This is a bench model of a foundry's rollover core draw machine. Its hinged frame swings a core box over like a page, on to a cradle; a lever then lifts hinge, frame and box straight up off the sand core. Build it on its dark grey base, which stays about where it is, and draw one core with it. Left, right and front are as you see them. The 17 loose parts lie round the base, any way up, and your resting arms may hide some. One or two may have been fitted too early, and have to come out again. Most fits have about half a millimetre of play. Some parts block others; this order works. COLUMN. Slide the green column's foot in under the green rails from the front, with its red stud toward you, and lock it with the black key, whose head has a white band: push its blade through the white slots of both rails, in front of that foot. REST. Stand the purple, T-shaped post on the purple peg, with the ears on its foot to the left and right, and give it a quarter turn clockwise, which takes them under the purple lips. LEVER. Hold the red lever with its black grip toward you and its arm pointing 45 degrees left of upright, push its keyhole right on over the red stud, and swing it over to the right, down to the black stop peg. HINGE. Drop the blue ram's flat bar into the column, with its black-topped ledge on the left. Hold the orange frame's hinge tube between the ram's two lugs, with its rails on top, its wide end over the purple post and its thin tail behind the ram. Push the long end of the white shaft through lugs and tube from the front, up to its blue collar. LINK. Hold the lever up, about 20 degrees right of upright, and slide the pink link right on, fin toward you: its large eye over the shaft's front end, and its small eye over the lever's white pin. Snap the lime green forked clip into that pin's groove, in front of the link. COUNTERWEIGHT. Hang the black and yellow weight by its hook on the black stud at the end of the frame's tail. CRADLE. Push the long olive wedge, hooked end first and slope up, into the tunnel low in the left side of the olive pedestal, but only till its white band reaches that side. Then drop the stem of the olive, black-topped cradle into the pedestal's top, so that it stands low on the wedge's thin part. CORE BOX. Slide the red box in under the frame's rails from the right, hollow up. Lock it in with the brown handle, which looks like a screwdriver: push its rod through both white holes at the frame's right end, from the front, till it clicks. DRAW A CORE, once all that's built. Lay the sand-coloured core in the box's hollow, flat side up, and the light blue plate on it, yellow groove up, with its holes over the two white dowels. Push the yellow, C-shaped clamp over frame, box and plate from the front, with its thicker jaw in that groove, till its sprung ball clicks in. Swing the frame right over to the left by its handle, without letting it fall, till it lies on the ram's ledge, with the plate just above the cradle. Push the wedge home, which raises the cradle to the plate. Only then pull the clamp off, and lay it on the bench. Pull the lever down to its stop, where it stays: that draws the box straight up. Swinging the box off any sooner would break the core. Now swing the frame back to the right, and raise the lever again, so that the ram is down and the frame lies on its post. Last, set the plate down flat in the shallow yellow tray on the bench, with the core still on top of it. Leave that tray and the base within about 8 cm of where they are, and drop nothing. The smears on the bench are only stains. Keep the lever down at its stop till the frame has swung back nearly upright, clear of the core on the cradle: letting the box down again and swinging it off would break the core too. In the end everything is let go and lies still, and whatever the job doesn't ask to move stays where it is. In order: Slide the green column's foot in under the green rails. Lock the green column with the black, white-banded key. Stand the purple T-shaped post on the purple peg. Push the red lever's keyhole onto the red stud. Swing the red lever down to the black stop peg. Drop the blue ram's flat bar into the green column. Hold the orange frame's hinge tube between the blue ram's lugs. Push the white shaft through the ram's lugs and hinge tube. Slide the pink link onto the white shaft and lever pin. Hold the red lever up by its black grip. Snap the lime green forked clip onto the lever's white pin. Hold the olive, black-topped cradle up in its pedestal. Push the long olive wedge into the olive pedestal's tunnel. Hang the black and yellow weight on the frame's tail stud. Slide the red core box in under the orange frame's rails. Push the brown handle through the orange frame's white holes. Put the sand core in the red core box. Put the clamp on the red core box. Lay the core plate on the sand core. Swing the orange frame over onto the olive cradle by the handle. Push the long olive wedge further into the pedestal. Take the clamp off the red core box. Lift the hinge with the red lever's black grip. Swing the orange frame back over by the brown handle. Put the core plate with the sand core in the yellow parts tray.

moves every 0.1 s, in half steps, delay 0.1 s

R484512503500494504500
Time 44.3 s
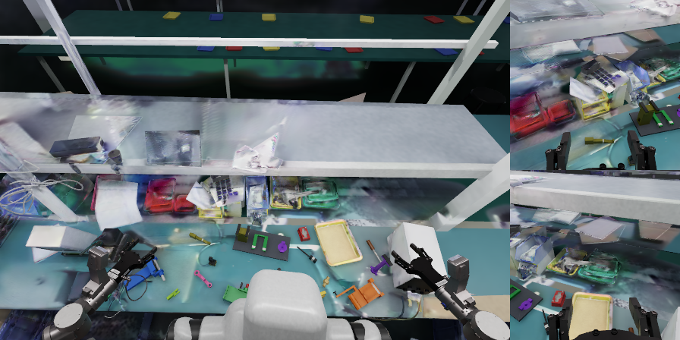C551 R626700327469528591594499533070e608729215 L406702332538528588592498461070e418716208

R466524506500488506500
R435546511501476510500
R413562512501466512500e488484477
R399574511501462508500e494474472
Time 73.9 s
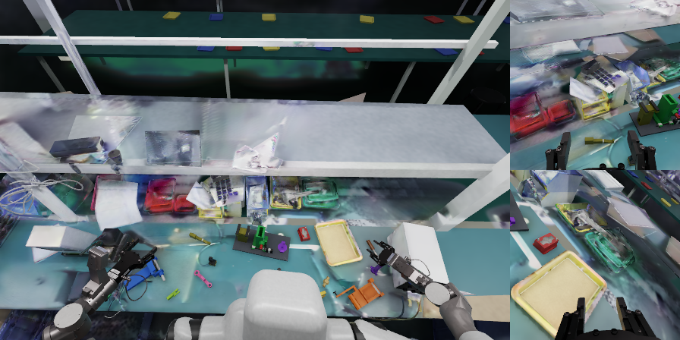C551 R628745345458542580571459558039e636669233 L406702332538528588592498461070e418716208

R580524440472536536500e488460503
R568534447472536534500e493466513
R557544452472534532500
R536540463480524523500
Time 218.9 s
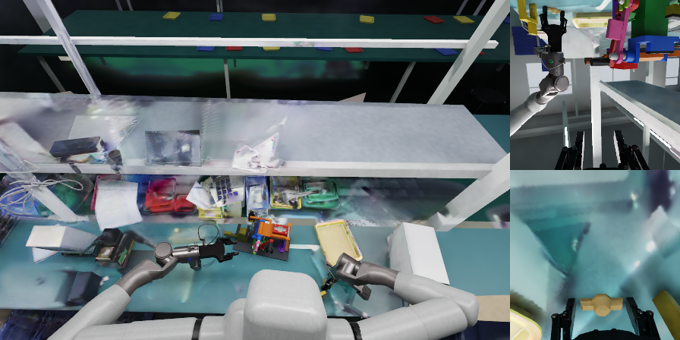C551 R584797325492600506441500419061e641689281 L483730339596520520479500598037e383690261

R500502500500502500487
R502502500500500500487
R502498502500500500487
R500498502500500500494
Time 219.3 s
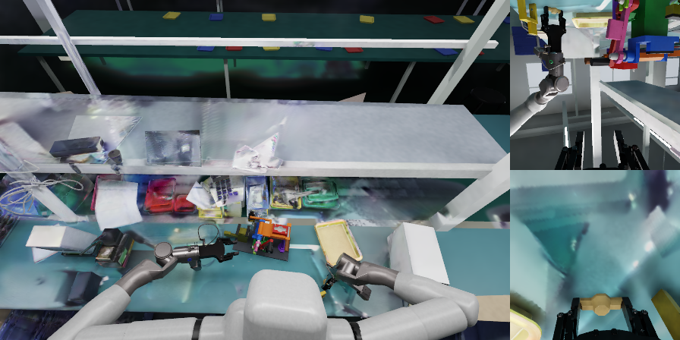C551 R584797325493600506440500420052e641689281 L483730339596520520479500598037e383690261

R500498502500500500494
R502498502500500500494
R502498504500500500504
R502500504
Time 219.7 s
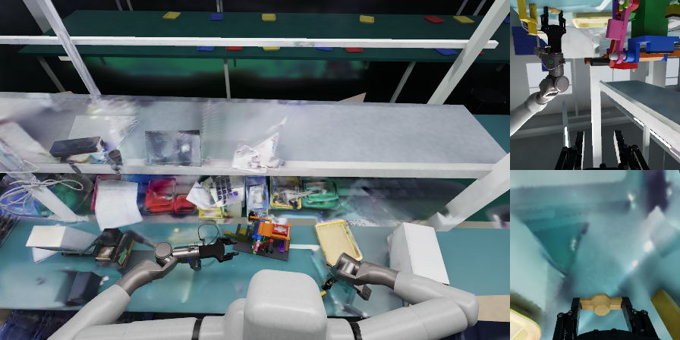C551 R584797325492600505441500419052e641689281 L483730339596520520479500598037e383690261

hold
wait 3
R500478500
R498456500
R474436504493502519500
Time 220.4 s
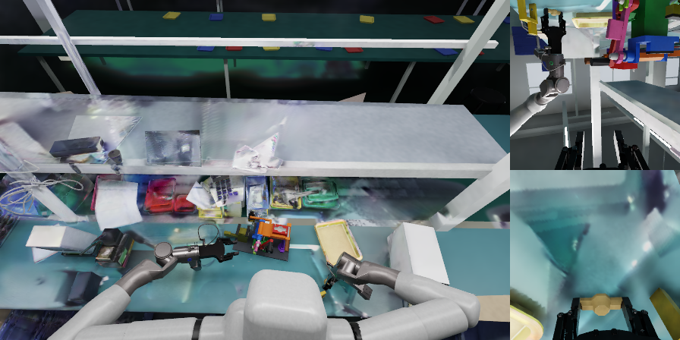C551 R584793324493600504441499420052e641688279 L483730339596520520479500598037e383690261

R454428507486504535500
R443430518481508545500
R435438519476510552500
R431440517476512554500
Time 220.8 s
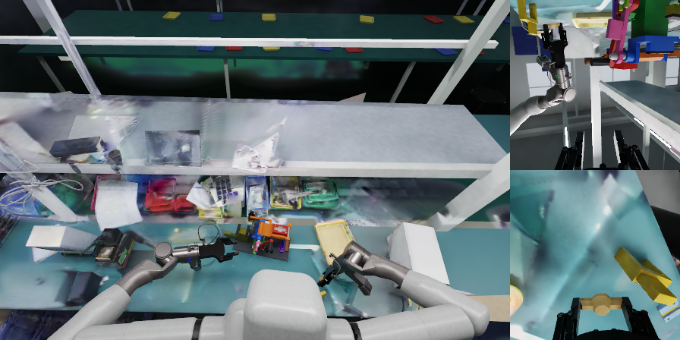C551 R571780324461592489443467425052e642687276 L483730339596520520479500598037e383690262

R429440513476512554500
R426442509476514554500 L514504495504508496500
R428446509476516554500 L527508490509514491500
R426444505476520554500 L541518485511522489500
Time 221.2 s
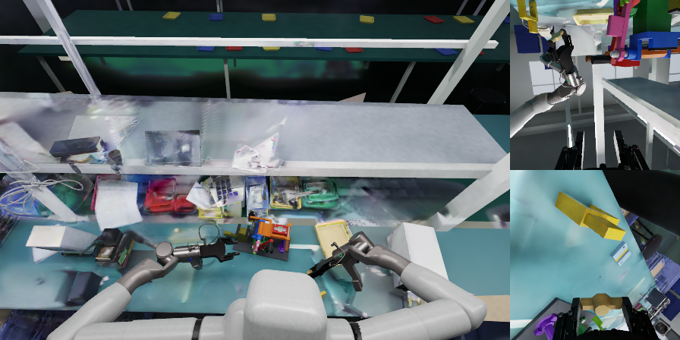C551 R555766326427565481457434439052e641687280 L486730339597516516484496599037e383689267

R426444505476522554500 L547522483513526487500
R424442503478524554500 L551522482513528485500
R422444503480526552500 L551524480513528485500e525514595
R418440500482528551500e498532500 L551524480515526487500e530526586
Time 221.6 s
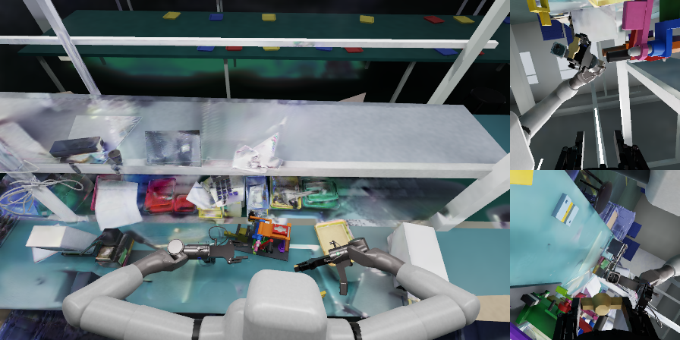C551 R539753329405529490478412457052e640690282 L496733335600504498502486599037e387688285

R414438498481532549500e498536500 L553522480515526485500
R416438498481534547500 L545518485513524487500
R418440496483534543500 L537516487509520491500
R435454492488526531500 L520510495506510496500
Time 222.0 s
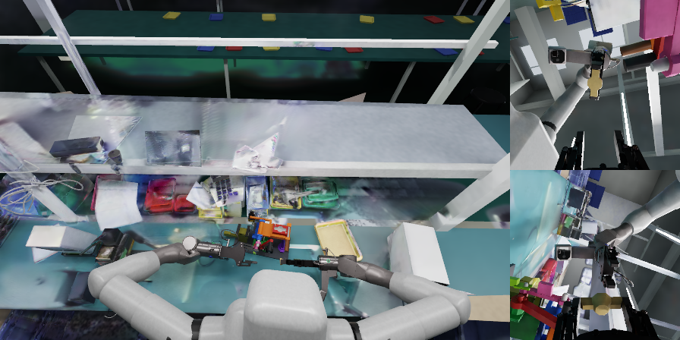C551 R522740331401495514500405469052e640696284 L505736332598496482516475596037e392692299

R453468489492518523500 L508504497e502516504
R478482496495510512500 Le498512494
R489494493
hold
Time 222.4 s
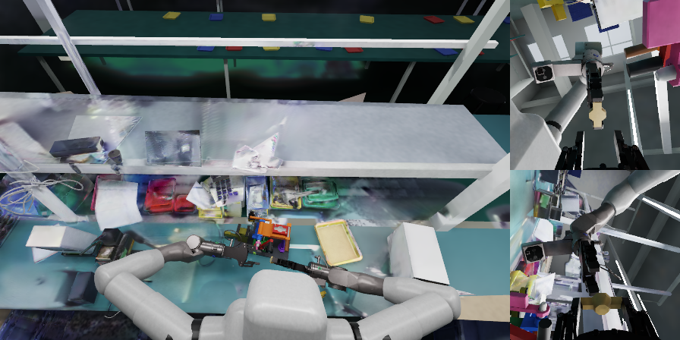C551 R517736329403487522507404473052e638699286 L506737332598495481517474595037e394694301

hold
hold
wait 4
L514498497
L528496492500498500500
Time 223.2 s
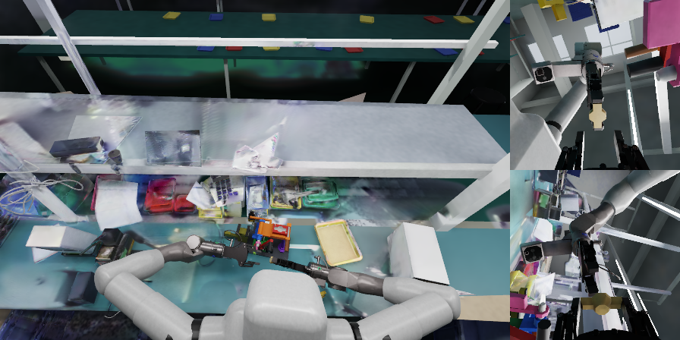C551 R516736329404486522507404473052e638699286 L506737332598496481517474595037e394694302

L541494487
L547494485
L543494487
L537494489e509514509
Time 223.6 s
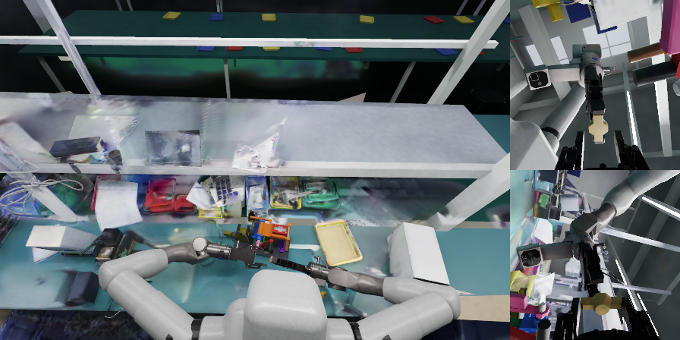C551 R516736329404486522507404473052e638699286 L515736329598496482516474595037e395695304

L522498494498500500462e502512502
L508496497498500498462
L502498498500500500475
L502500498500500500475
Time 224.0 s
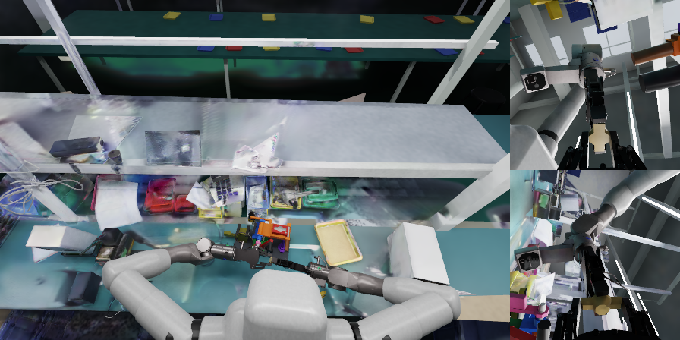C551 R516736329404486522508404473052e638699286 L517736329598496482516475595025e396696304

L502498498500500500475
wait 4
R500500500500500500514
R500500500500500500512
R500500500500500500509
hold
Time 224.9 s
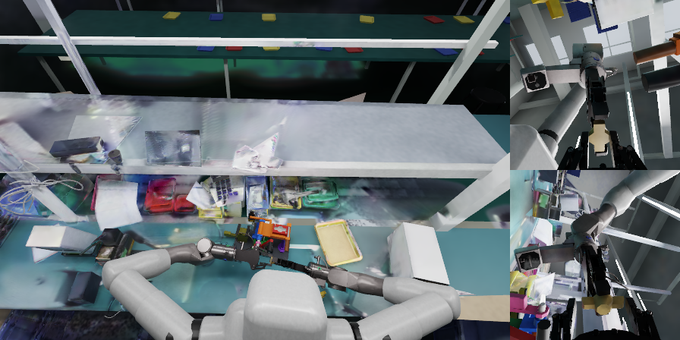C551 R516736329404486522508404473062e638699286 L517736328598496482516475595025e396696304

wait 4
R502500500
R522504496
R541506491
R561506508492500497500 L505500508501504510490
